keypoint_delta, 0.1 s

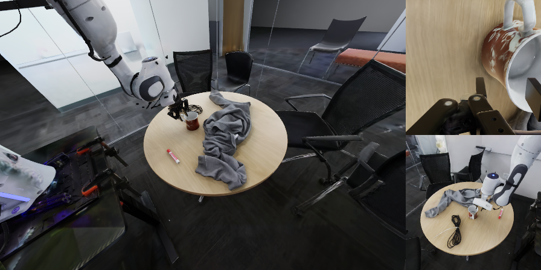R -164 471 615, 16 98 15, 68 -22 70, 42. Camera 589, -7 72 69, 100 10 0

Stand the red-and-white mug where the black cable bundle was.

R506533509504498505499499499
